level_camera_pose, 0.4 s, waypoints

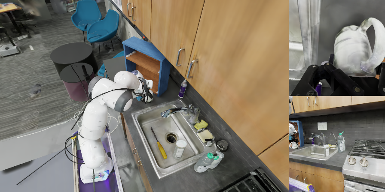R 45 969 916, 34 91 23, -56 0 83, 71. Camera 1160, 0 73 68, 100 0 0
R511742479534591523444500583071

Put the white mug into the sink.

R510734476537591517456500590031
